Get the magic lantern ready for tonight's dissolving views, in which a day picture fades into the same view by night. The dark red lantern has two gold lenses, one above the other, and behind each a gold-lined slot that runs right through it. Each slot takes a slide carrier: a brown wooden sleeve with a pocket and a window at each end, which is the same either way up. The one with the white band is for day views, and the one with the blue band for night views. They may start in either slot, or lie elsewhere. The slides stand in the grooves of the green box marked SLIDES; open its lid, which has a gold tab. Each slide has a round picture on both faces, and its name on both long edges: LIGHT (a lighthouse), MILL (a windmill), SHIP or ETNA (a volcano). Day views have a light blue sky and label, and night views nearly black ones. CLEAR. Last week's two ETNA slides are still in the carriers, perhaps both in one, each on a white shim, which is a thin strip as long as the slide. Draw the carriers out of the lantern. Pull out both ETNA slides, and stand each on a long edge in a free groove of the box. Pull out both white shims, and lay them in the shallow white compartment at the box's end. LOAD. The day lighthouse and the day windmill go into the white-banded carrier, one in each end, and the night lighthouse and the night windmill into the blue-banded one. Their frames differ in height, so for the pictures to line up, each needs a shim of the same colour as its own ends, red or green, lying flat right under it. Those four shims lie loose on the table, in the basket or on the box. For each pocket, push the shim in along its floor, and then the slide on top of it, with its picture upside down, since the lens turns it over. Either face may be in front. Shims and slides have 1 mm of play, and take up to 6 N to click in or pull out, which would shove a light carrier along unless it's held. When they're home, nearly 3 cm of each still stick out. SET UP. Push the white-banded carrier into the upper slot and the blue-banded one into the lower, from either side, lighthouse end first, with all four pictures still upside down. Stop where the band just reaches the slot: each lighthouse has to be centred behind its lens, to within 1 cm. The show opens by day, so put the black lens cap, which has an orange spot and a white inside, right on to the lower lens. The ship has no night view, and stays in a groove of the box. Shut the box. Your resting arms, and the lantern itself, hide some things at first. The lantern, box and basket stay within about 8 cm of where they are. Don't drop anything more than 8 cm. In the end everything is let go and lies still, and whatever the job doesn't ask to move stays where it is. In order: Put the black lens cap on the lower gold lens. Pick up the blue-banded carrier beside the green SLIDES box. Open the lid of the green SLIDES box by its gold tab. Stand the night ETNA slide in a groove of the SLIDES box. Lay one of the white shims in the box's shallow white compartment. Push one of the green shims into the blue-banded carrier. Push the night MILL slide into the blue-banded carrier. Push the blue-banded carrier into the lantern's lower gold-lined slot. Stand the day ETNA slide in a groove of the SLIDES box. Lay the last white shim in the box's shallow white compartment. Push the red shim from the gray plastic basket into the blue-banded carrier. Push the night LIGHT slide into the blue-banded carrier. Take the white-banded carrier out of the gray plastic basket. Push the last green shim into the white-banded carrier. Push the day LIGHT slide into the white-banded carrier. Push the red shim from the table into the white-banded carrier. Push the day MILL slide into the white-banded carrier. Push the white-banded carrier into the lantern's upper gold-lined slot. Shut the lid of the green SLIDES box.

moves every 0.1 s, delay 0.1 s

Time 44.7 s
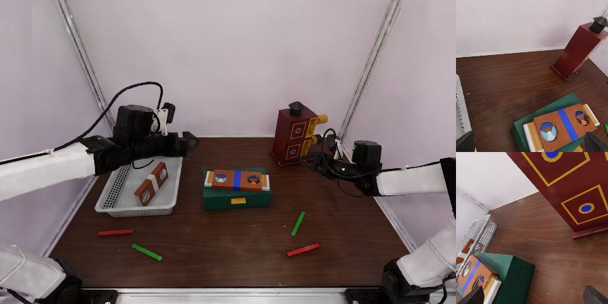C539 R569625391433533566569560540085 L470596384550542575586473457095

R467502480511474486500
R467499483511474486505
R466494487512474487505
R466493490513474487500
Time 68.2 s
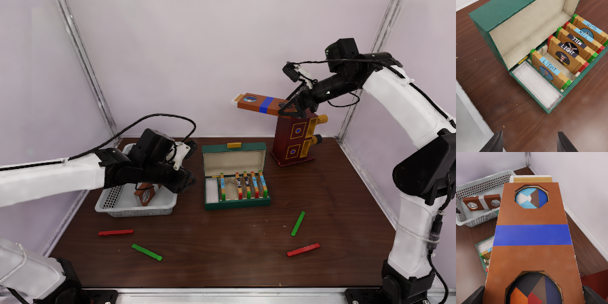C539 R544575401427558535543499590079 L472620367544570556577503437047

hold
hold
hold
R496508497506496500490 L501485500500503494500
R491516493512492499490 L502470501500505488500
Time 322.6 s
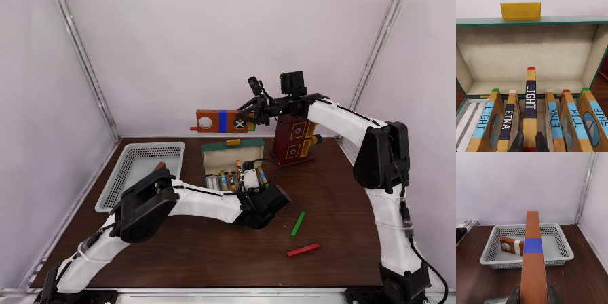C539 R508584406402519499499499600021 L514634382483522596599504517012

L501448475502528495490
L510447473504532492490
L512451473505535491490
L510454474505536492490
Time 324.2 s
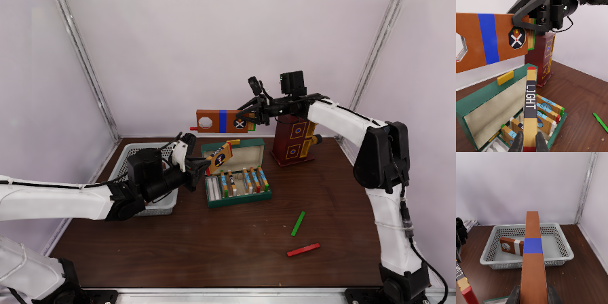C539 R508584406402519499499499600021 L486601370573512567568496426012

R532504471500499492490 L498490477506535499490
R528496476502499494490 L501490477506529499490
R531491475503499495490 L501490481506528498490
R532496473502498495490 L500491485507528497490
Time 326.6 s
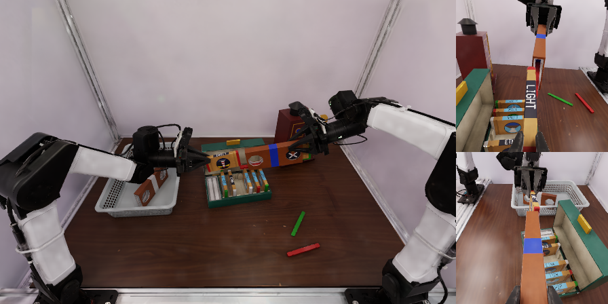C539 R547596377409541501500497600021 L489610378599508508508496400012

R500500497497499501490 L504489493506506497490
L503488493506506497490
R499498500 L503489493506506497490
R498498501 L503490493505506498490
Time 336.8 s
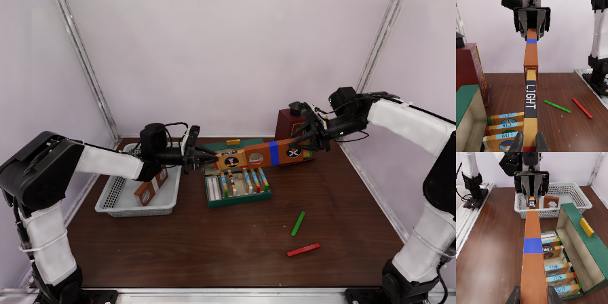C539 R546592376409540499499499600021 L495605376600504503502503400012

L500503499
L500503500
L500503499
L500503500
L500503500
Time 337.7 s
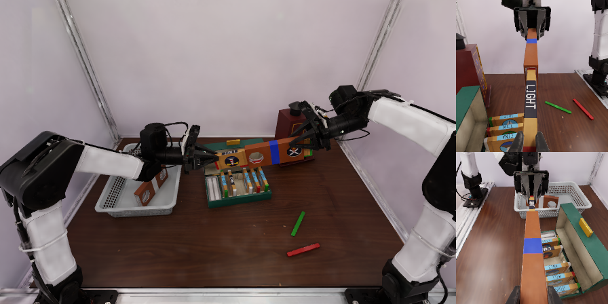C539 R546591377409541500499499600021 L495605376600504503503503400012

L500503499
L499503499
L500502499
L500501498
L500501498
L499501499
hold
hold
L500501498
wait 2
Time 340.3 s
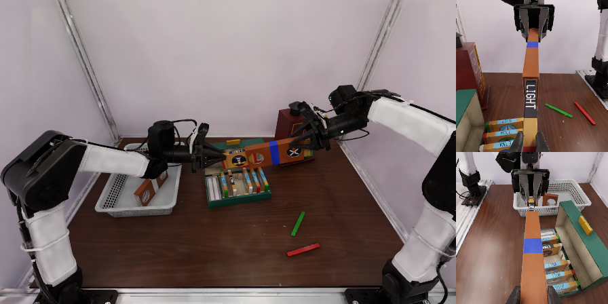C539 R546592377409543500500499600021 L502604376600506504503501400012

L514496501
L514497501
L514497501
L515497501
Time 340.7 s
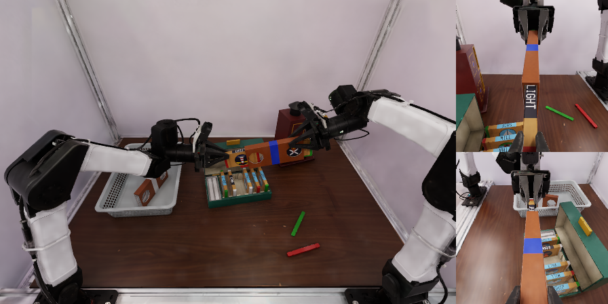C539 R546592377409542500500499600021 L504603376600506504503502400012

L516496501
L517496501
L517497501
L516496500500501499490
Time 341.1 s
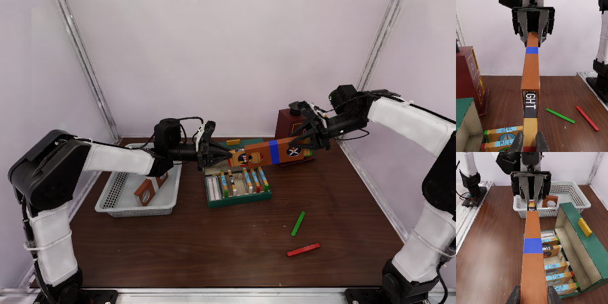C539 R546591377409542500499499600021 L506602377600506503503502400012

R499500498 L515496500
R498500498499499500490 L516495499501501499490
R497500497 L517494498
R497499497 L517493498502501499490
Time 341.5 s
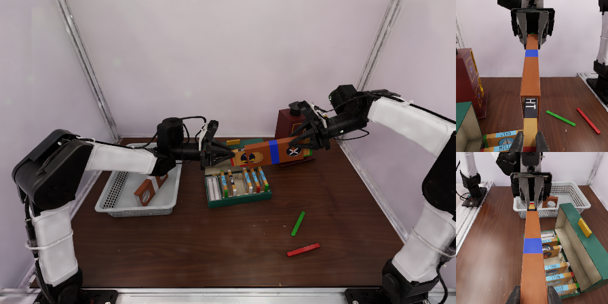C539 R546591377409541500499499600021 L508602377600506503503503400012

R496500497 L516492497
R496500496499498501490 L517491496502502498490
R495500496 L518490495503502498490
R495500496 L519489495503502497490
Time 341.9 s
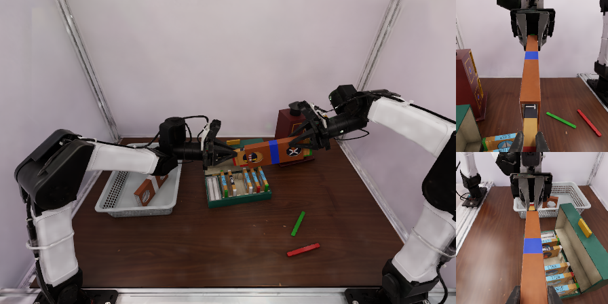C539 R546591377409541500499498600021 L510601377600506503503503400012

R495500496 L519488495503502497490
R495500496 L520488494503503497490
R495500496 L519488494503503497490
R495500496 L515490495503503498490
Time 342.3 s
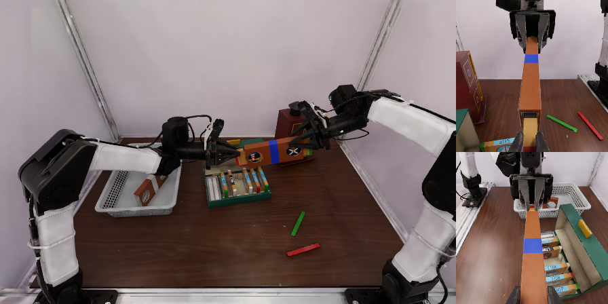C539 R546591377409541499499498600021 L512601376600505503503503400012

R496501497 L512491495503503498490
R497501498 L510492496502502498490
R497501498 L510492496502502498490
R497501498 L510492496502502498490
R497501498 L510492496502503498490
R497501498 L510492496502503498490
R500502500499500499490 L506499499500502500490
R504502501499502498490 L502506503498500501490
R503502501 L503506503498500501519
R503502501 L503506502498501501519
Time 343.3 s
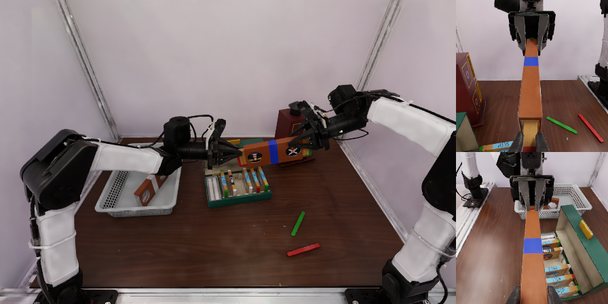C539 R545591376409541499498499600021 L513600376600505503503503400013

R503502501 L503505501498501501519
R505504503500502497490 L503499500
R507505504501503496490 L495495499502502498500
R507505504501503496490 L489495498503503497500
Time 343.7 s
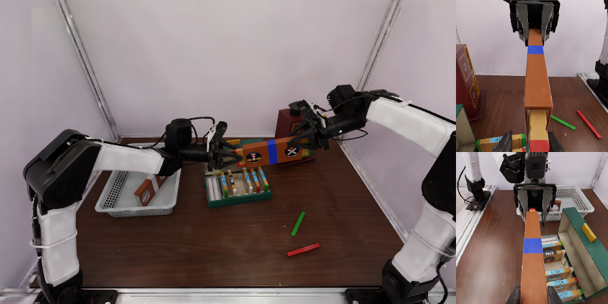C539 R544590376408539498497500600021 L513604376600508503503500400031

R507505504501503496490 L475499499503501498500
R506505504501502496490 L464499499503501498500
R506505503501502496490 L466492501504500497500
R518511500501510497490 L478477500508501494500
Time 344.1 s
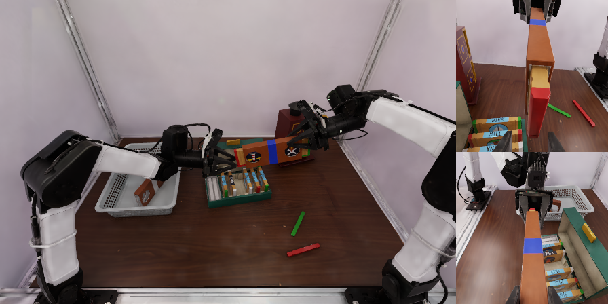C539 R544590376408540498498500600021 L505613377599513504505492400031

R530518498502518498490 L493468496510503493500
R529516498502518499490 L499469494510504493500
R531508501506520500490 L499473493509504494500
R530505507508521502490 L499473494509503495500
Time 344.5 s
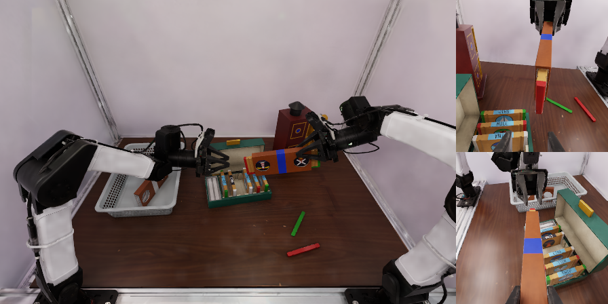C539 R553596372410542511513501599021 L503611377599511504505494400031

R526510506506518501490 L499474494508503495500
R531513507505520501490 L499477495508503495500
R533511509506521501490 L500483497506502496500
R528511508505518501490 L500493499503501498500
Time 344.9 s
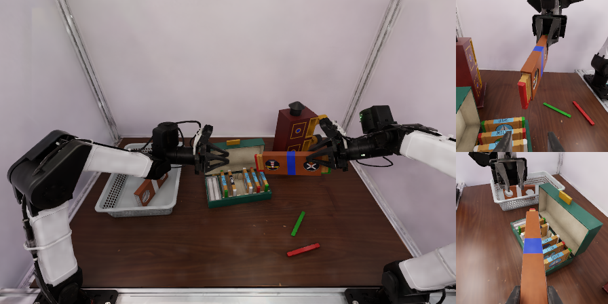C539 R562601370413540528531499595021 L503605376600506502502501400031

R533512508505521501490 L501499501
R534512510506522501490
R528511509505519500490 L501501502
R532512513505522500490 L501501502
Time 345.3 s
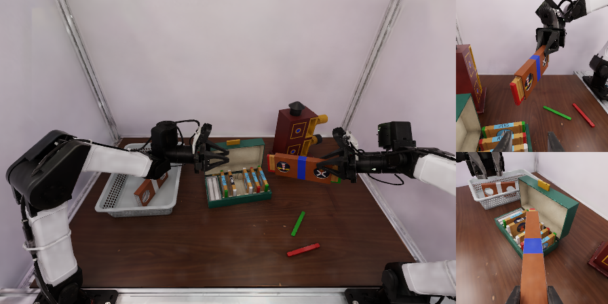C539 R572607368420538545549500587021 L503604375600506502501502400031

R534511518506523500490 L500501502
R540517521506527500490 L500501502
R545518525506531500490 L500501502
R545515531508532500490 L500501502
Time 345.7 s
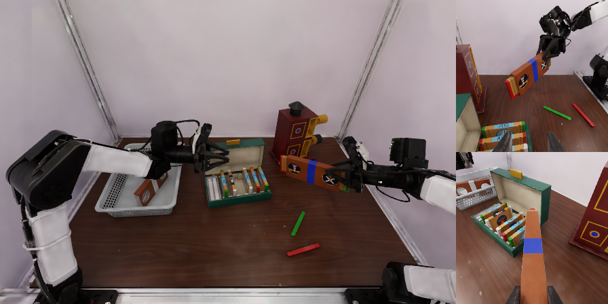C539 R581614370431538561566501575021 L503604375600506502501502400031

R545513534509532500490
R546510538510533500490
R546508540510533500490
R537501534510526499490
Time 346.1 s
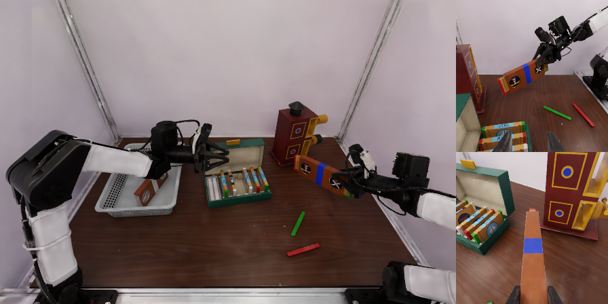C539 R591622376449537577583501555021 L503604375600506502501501400031

R535499532510525499490
R533496530511523499490
R532498529511522499490
R523500526508517499490
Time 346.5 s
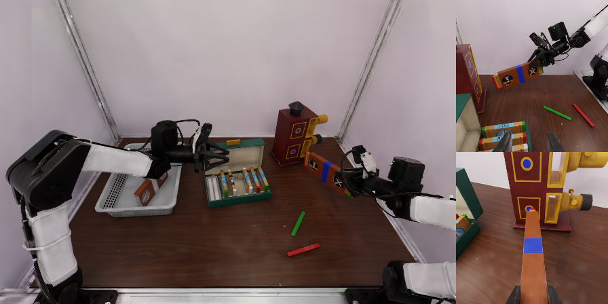C539 R598627382463536586592502539021 L503604376600506502501501400031

R514496524508512498490
R508491522508508498490
R504489521508505498490
R503488520508504498490
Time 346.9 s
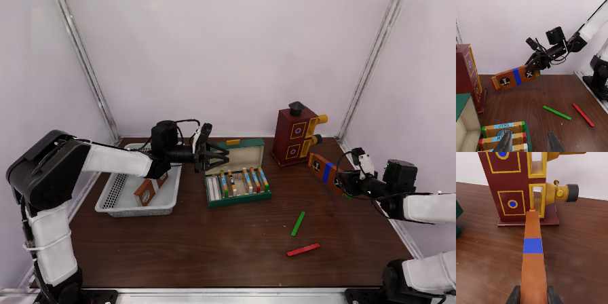C539 R600631384468538587594503534021 L503604376600506502501501400031

R504486521508504497490
R503484522508504497490
R503482523509504497490
R504480522510504497490
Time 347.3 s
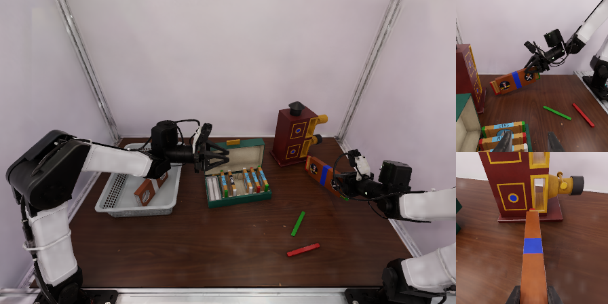C539 R598634385467540585594504534021 L503604376600506502501501400031

R505479520510504497490
R506478519510505497490
R507477519510505497490
R507477518510504497490
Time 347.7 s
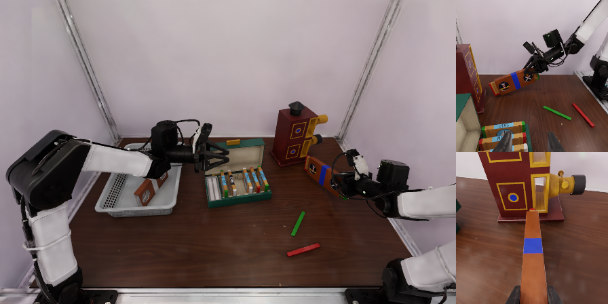C539 R598634386467541585594504534021 L503604376600506502501501400031

R507478518510504497490
R506480516510504498490
R504484511508503498490
R502489506506502499490
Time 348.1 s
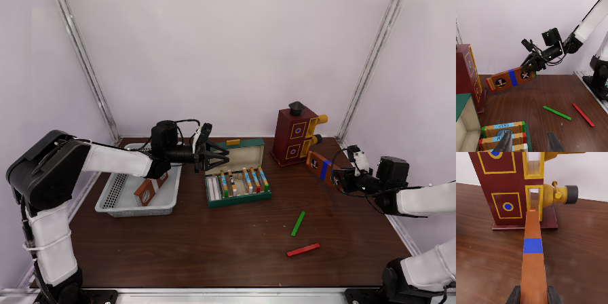C539 R600631390471537588595501531021 L503604376600506502501501400031

R501492503504501499490
R501495502
R500498501
hold
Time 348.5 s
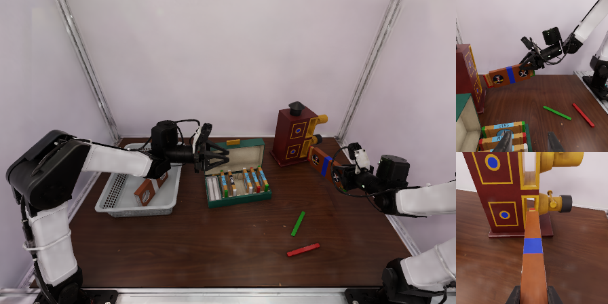C539 R600629391472534590595499530021 L503604376600506502501501400031

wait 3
R501502489499498500490
R502502480498497500490
R502502479498497501490
R503503478498498500490
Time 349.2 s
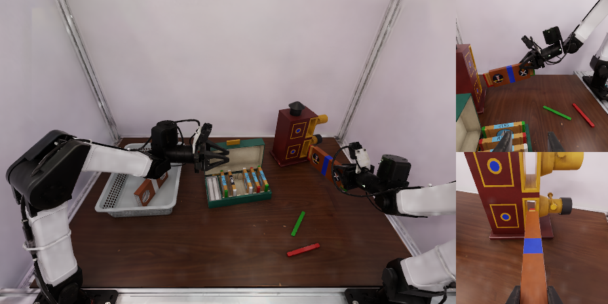C539 R600626389471532590595498531021 L503604376600506502501501400031

R503508479497499500490
R502513486496499500490
R501514493496500500490
R498514499496499500490
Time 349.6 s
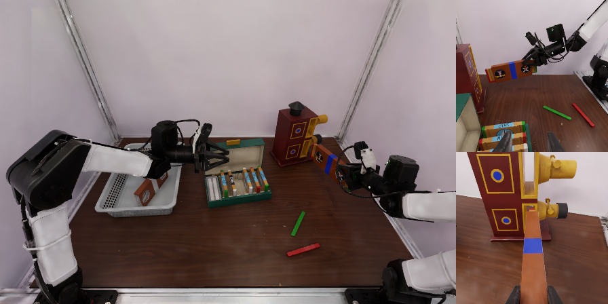C539 R601625388472530591595498530021 L503604376600506502501501400031

R496514502496499500490
R497512504497499500490
R496506506
R496500508
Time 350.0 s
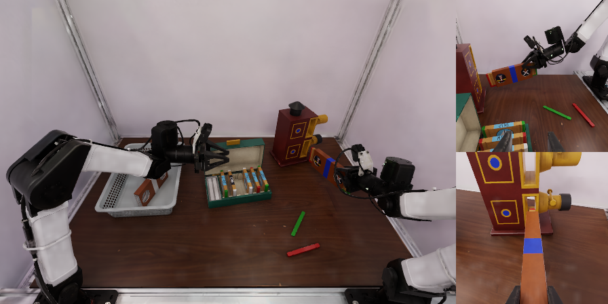C539 R600629388471534589595500531021 L503604376600506502501501400031

R496498510
R498497507
R500498504
R502499501
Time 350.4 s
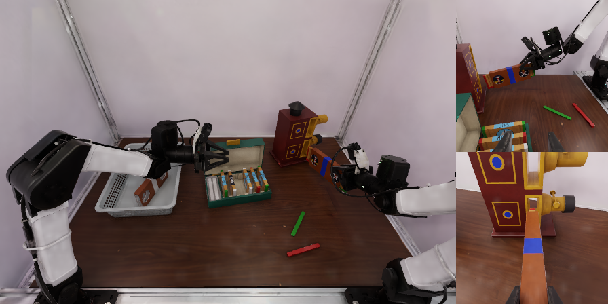C539 R599629390470534589595499532021 L503604376600506502501501400031

R502499501
hold
hold
hold
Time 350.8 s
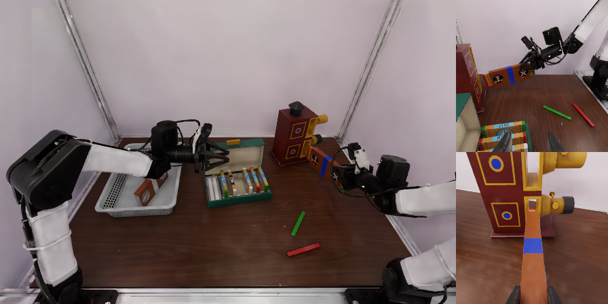C539 R599629390471533590595499531021 L503604376600506502501501400031

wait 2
R500500503
R500499506
R499499507
R497499507
R495500507
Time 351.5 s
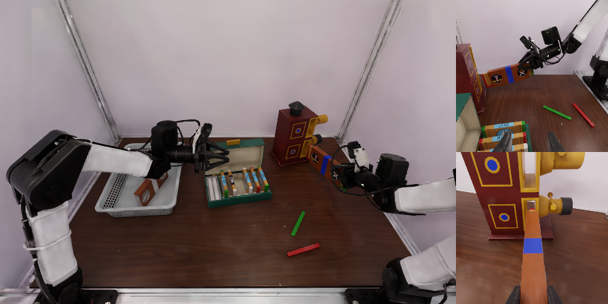C539 R600629392472533590595499530021 L503604376600506502501501400031

R495501505
R497500503
R498499501
R498499500
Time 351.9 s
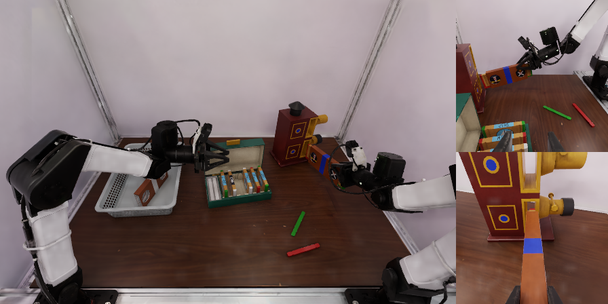C539 R599629394471534590595499531021 L503604376600506502501501400031

R498499500
R498499500
R498499500
R498499503
R498499506
R498499508
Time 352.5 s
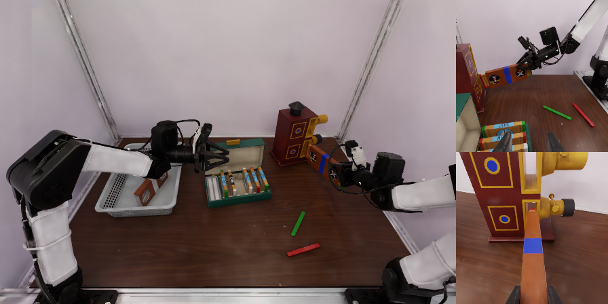C539 R599629394471533590595499531021 L503604376600506502501501400031

R498500508
R498501508
R498501507
R498502508
